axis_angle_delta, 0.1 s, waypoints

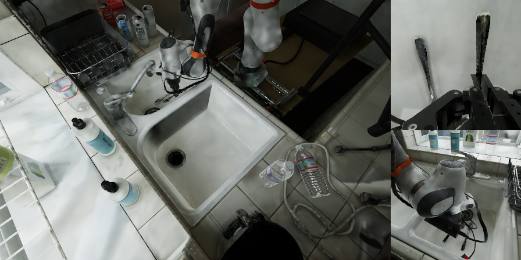R 407 -164 -129, 0 -1 -100, 9 100 -1, 8. Camera 737 434 723, -28 -36 -89, -78 62 0

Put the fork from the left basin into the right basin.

position: 0.3 -1.2 -2.6; rotation: -0.71 -0.01 0.70 1.1; gripper: 0.0
